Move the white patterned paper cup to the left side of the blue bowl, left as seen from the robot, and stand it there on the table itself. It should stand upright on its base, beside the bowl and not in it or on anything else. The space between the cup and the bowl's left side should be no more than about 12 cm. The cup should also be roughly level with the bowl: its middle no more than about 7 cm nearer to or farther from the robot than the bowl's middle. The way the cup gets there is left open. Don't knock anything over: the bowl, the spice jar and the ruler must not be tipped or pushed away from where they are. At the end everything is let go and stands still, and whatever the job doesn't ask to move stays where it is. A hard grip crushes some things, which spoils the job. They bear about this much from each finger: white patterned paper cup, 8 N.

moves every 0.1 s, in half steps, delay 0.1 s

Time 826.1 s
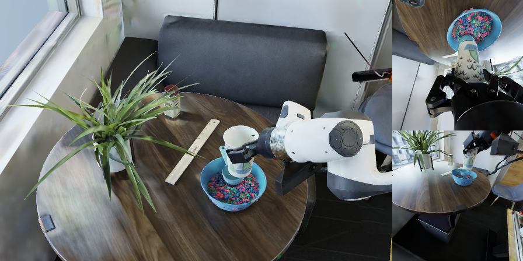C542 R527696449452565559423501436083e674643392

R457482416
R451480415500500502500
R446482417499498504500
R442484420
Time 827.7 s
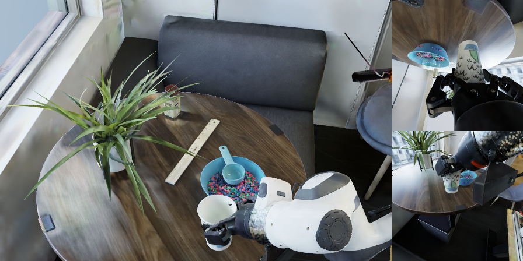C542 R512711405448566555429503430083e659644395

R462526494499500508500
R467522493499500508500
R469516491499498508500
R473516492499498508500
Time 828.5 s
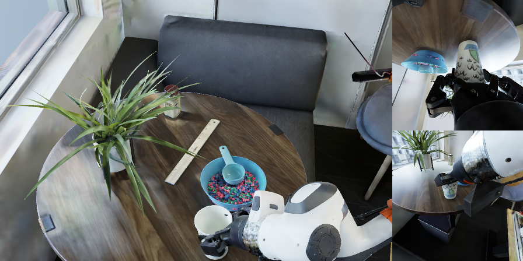C542 R510720405449566555429503430083e654645398

R477508492499498508500
R479504493499498508505
R479498495497498508505
R477494494497498508500
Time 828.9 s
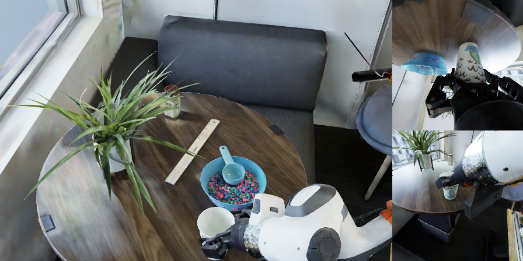C542 R511722405449566555429504430086e654645398

R476492496499500508500
R476492496499500508500
R476492496499500508500
R476490496499500508500
R478492497497498508500
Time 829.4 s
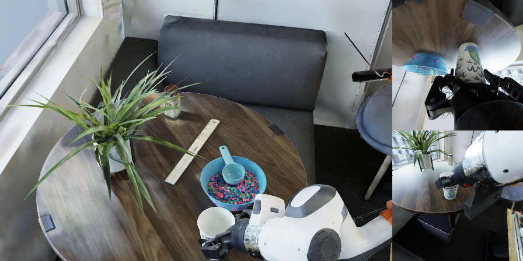C542 R510722405448565555429503430088e654645398

R481494495
R484496497
R488496498
R492498499
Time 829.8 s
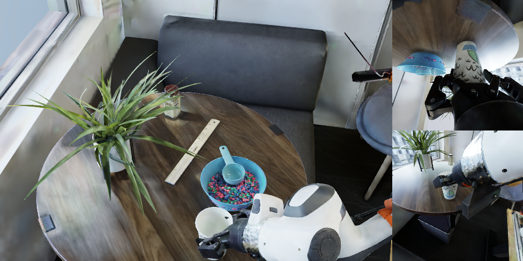C542 R508722405446564554429500429088e653645399

hold
hold
hold
hold
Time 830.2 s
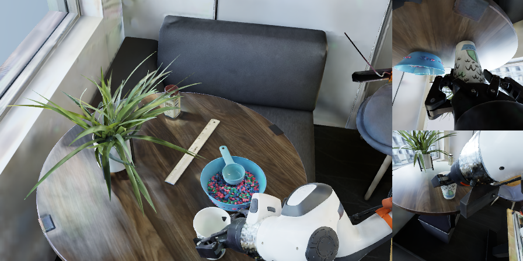C542 R507721405446565554429499429088e653645399

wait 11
R516500499
R529500496
R545496485
R561490475
R570472465
R577458460
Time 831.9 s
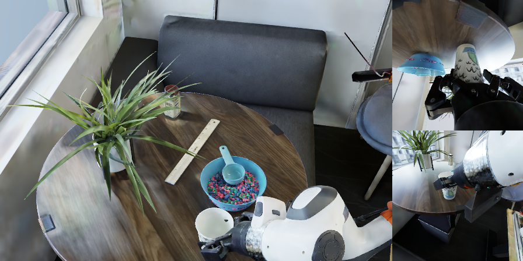C542 R511722402445565553430500428088e655645397

R580434454
R581416452
R575416459
R572424469504506499500
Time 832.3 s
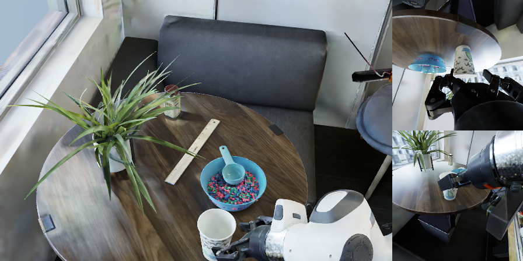C542 R518714394444565552431498428088e665643392

R555452486505506497500
R541478498503506494500
R529496507501506494500
R523504510501506494500
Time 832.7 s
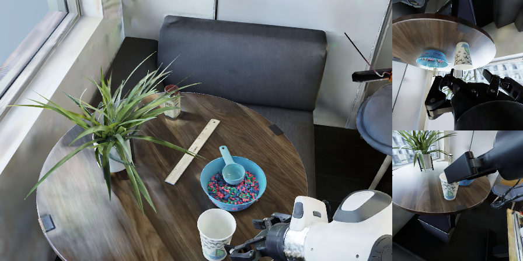C542 R523705390443563553431498428088e673643388

R519506507501504494500
R519504505501504494500
R516500503
R514498502
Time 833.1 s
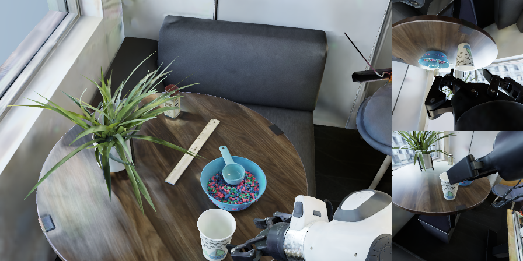C542 R525706391445564554430500429088e673643388

R508496499
R504498499
hold
hold
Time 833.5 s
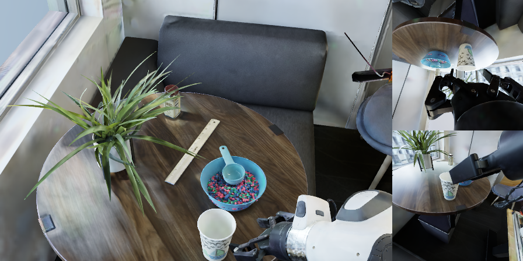C542 R526706391446564554429501429088e674643388

hold
hold
hold
hold
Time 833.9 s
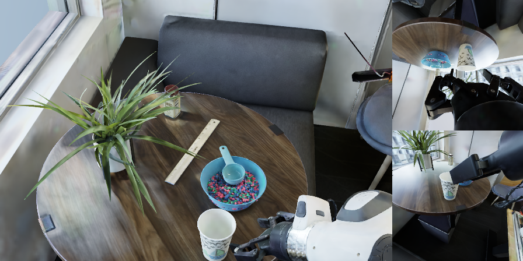C542 R526706391446564554429501429088e675643387

hold
hold
hold
hold
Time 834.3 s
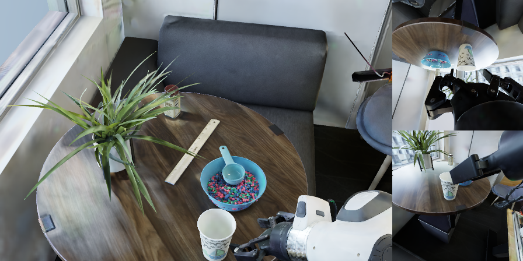C542 R526706391446564554429501429088e675643387

hold
hold
hold
hold
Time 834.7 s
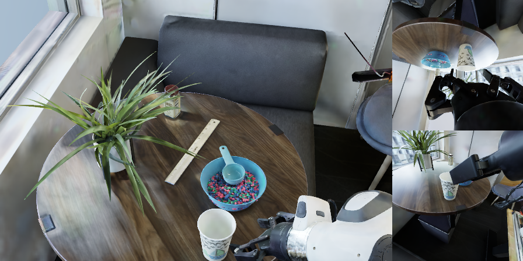C542 R526706391446564554429501429088e675643387

done
